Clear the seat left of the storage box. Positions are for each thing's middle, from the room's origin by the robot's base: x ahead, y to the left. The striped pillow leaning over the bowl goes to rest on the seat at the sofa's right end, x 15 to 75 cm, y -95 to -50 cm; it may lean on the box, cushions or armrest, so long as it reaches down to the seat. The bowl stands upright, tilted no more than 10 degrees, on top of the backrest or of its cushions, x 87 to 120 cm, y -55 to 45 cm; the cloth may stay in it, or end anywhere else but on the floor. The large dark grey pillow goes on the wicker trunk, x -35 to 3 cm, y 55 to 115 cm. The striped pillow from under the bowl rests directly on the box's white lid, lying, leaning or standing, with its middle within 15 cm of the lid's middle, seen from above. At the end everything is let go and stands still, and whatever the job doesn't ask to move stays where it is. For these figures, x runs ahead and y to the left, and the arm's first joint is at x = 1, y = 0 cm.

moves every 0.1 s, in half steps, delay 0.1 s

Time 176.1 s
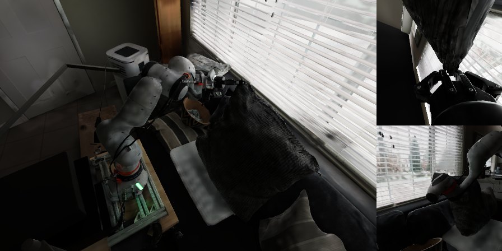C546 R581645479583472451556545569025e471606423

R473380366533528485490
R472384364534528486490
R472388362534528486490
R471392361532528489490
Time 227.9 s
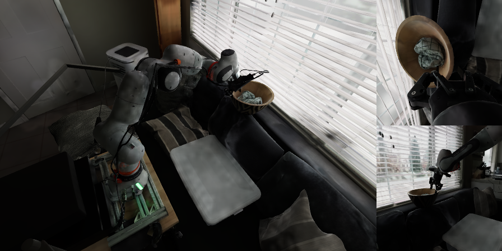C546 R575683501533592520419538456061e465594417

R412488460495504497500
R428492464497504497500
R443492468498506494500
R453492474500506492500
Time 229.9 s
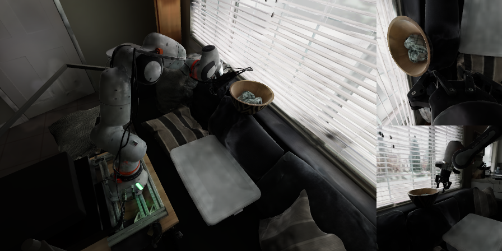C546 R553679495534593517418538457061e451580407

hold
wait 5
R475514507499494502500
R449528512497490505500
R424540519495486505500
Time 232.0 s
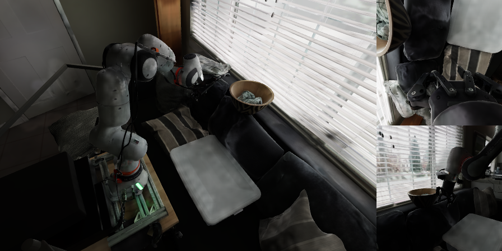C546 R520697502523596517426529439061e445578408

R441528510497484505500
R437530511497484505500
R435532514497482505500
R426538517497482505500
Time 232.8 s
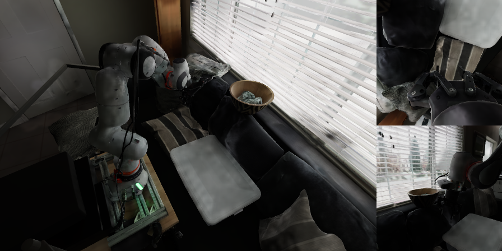C546 R499706506516597516433523429061e442578410

R443540520497486505500
R442544522497484505500
R440548523497484505500
R430552526498482507500
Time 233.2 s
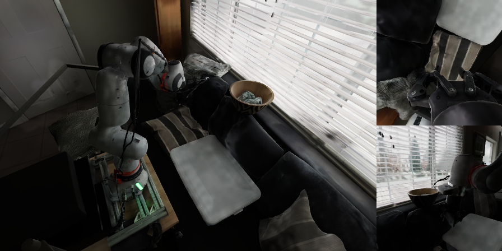C546 R488711507513598515438520424061e441579412

R446544521497486505500
R442546524497486505500
R441548525498486507500
R429554528498484507500
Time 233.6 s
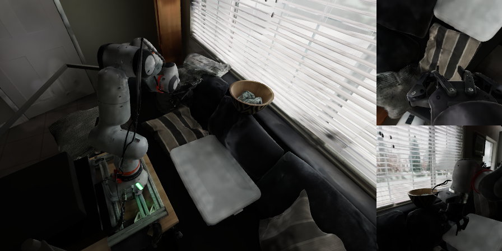C546 R478716509510599514443517420061e440581415

R444546524498486507500
R442548524498486507500
R441550527498486507500
R432556531498484507500
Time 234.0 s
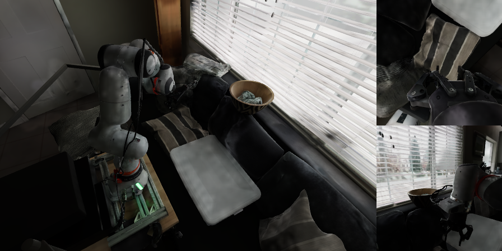C546 R468722511507599513447514416061e439583418

R446546530498486507500
R443550533498486507500
R441552535498486507500
R432558540498484507500
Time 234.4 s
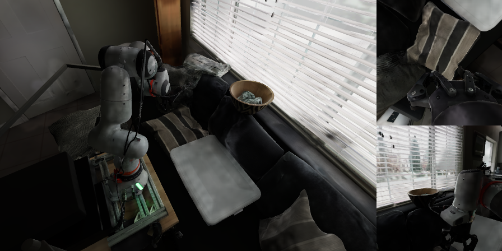C546 R458727512504599511453512413061e438585422

R448550535498488507500
R444554536498488507505
R442556537498486507505
R432562540498486507500
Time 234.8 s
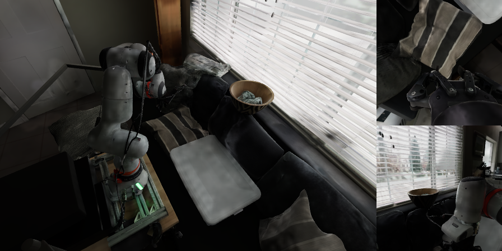C546 R449733515501600510458509410066e437589426

R448554537498488507500
R446558538498488507505
R444562538498488507505
R434566539498486507500
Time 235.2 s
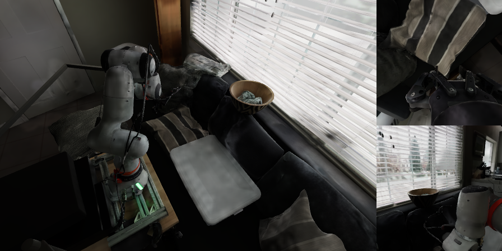C546 R439740517498600508462506408071e436593431

R448558535499488504500
R446562538499488504506
R444566538499488504506
R436572539498486507500
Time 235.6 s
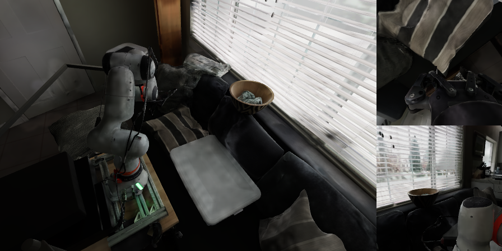C546 R430747519496600506467505406078e434599435

R450562535499490504500
R446566536499490504505
R444568538499490504505
R439570540498490507500
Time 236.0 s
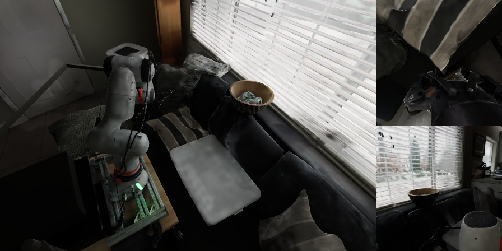C546 R421754521494600505473503404083e432605440

R448562535498492507500
R453560534497492505505
R463554531497492505505
R466550528497494505500
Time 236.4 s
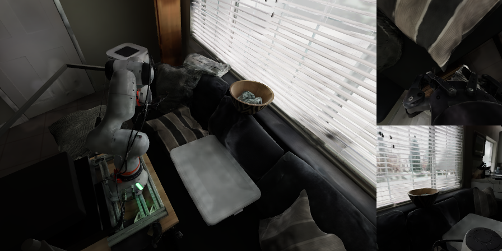C546 R414761524492600504476502403088e430611444

R470544525497494503500
R475540522497494503500
R478534519497496503500
R482532517
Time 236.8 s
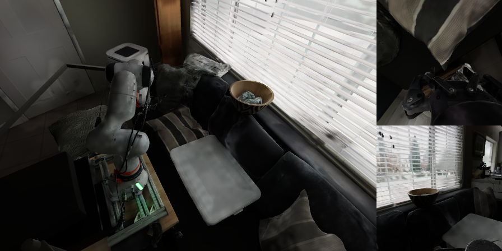C546 R409765525491600504479502402088e429615446

R483530515497496503500
R483528515497496503500
R483528515497496503500
R487526514
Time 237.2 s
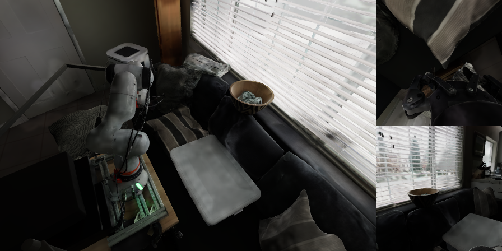C546 R407767526491600504480502402088e428617447

R491522513
R494518510
R496516509
R498516509
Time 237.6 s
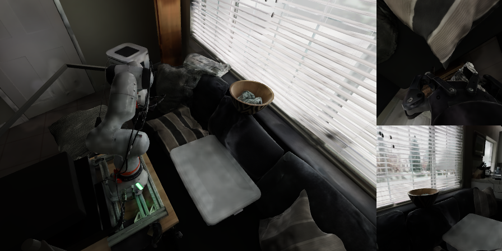C546 R406768527491599504480502402088e428619448

R498514507
R499510504
R501506502
hold
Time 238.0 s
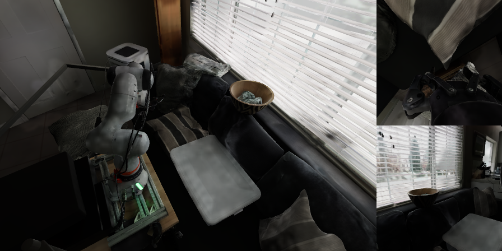C546 R406770528490600502481500402088e428620448

hold
R501496498
R499496498
R499496498
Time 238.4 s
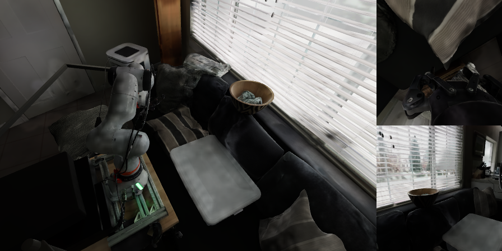C546 R406770528490599502481500402088e428621448

R499498498
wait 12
R491526496500496500490
R480552495501494502490
R474574495501492504482
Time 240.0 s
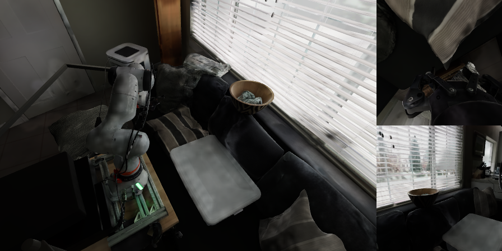C546 R406771527490599501482499402077e428623449

R469584500501492504490
R472582512505492503491
R481562520507494502500
R484554525509494502490
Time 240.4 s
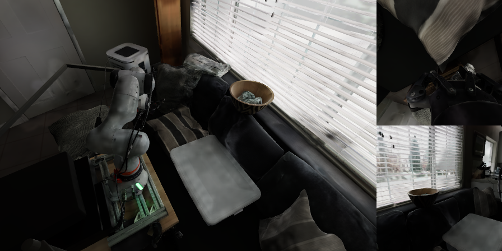C546 R402780524487599498485496401067e428628451

R486546525509496502490
R486542525508496500492
R486540523508496500500
R485544519508496500500
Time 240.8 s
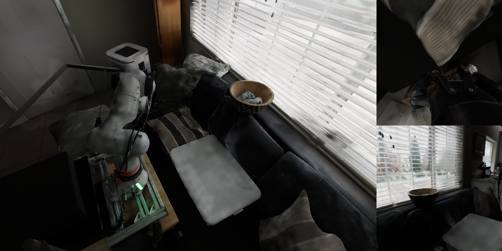C546 R401782525487599499486497401057e428631451

R484550517506494500500
R482556516506494500500
R481560514506494500500
R483560513506496500500
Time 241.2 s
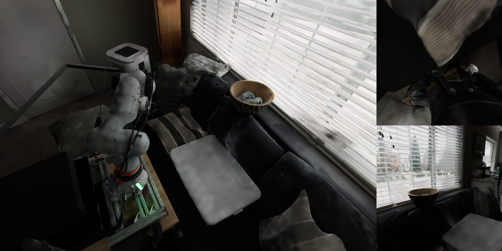C546 R401783525486599499487497401057e428632452

R484558511506496500460
R488556510506496500460
R490556509506496498460
R492556502504498499460
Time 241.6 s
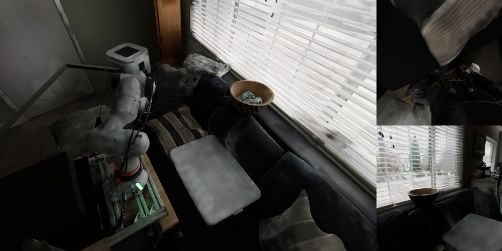C546 R399783527485599500488499401036e428633452

R495556495501498498464
R498556492501498498473
R505554495503498497479
R508552498503498497480
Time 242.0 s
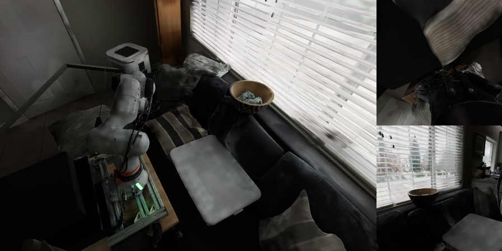C546 R398784527485599500489498401019e427634452

R508550498503498497481
R510550499503498497488
R511548501
R509540502
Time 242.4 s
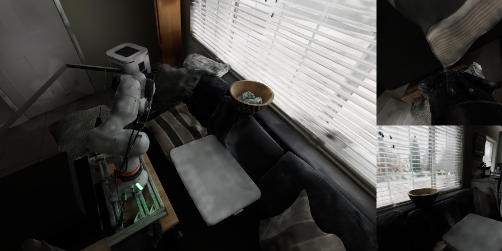C546 R398786526485599499489498401000e427635452

R507532504
R505526505
R508524506
R507524504
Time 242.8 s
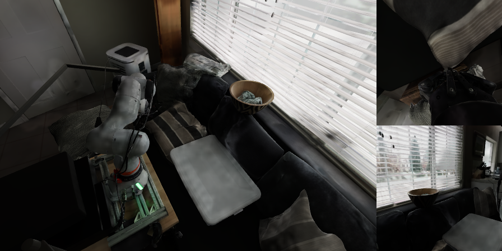C546 R398787526485599500490498401000e427637452

R507524504
R507524504
R507524504
R507522504
R507522504
R507522504
R507522504
R507522504
R507522504
R507522504
R512506507505502496514
R515490508505502495507
R521472509505502495540
R524454510505502495532
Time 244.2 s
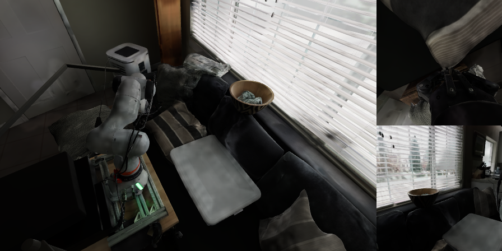C546 R398787527485599501490499401010e428636452

R526436505505502495540
R524424497503502495540
R516436489501502498540
R503452481498502499540
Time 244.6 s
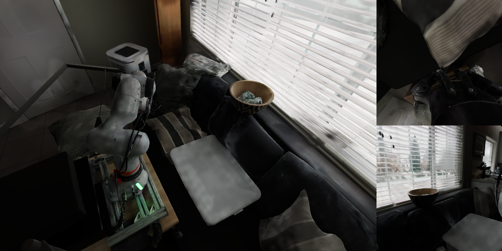C546 R402781530487599504489502401044e428633452

R496466478498502499540
R495472481498502499535
R496472485498502499527
R497472488500502500519
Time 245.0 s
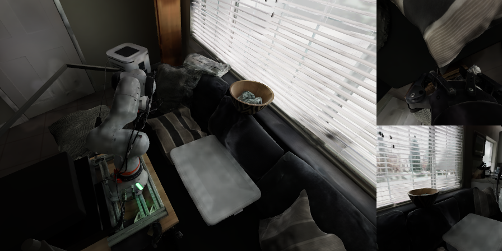C546 R403780529487599503490502401078e429630451

R497472490500502500510
R498478492
R498488494
R501496496
